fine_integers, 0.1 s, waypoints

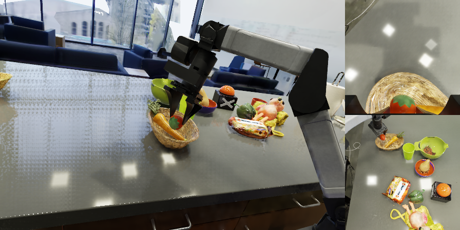R 344 302 102, -15 37 -92, 79 61 12, 41. Camera -133 549 344, 83 -39 -40, -33 -92 21
34358,30247,10210,-12091,-25418,-4021,4079

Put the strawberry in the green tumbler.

37446,27012,13210,-17877,-22664,-5189,3399
